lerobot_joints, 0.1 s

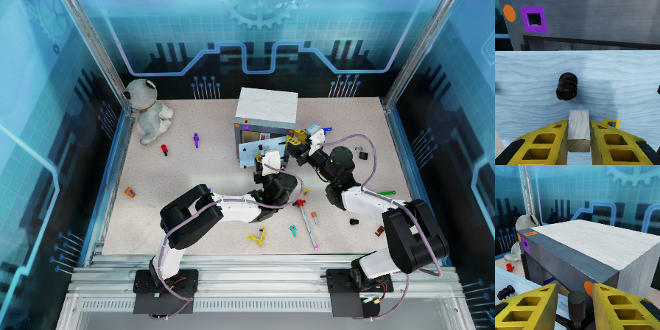R joints 20 85 37 50 -19 0, 391 -97 248, 77 64 3, 64 -77 1, 24. L joints -60 114 64 33 -71 -16, 367 -8 170, 97 20 -10, 20 -98 -1, 15. Camera -151 34 984, 51 1 -86, 0 -100 -1
{"right_j1.pos": 20.5, "right_j2.pos": 85.4, "right_j3.pos": 37.0, "right_j4.pos": 50.4, "right_j5.pos": -18.6, "right_j6.pos": -0.3, "right_grip.pos": 26, "left_j1.pos": -59.5, "left_j2.pos": 114.2, "left_j3.pos": 63.6, "left_j4.pos": 33.5, "left_j5.pos": -70.6, "left_j6.pos": -16.2, "left_grip.pos": 16}

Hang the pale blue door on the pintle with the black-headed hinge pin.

{"right_j1.pos": 21.1, "right_j2.pos": 79.9, "right_j3.pos": 42.0, "right_j4.pos": 33.5, "right_j5.pos": -16.8, "right_j6.pos": -1.6, "right_grip.pos": 0, "left_j1.pos": -59.5, "left_j2.pos": 114.2, "left_j3.pos": 63.6, "left_j4.pos": 33.5, "left_j5.pos": -70.6, "left_j6.pos": -16.2, "left_grip.pos": 0}
